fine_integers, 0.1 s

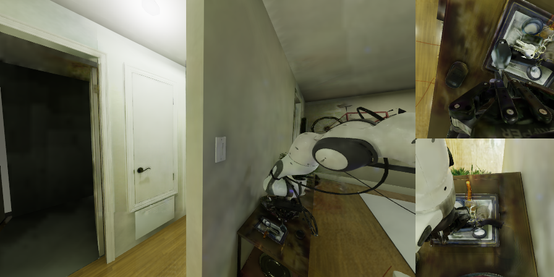R 503 -380 64, -3 -1 -100, 95 30 -3, 9. Camera 364 477 643, 69 -72 -6, -73 -69 1
50300,-38014,6378,-18536,-25129,383,911

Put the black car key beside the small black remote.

46807,-36264,6695,-18888,-25110,24,23
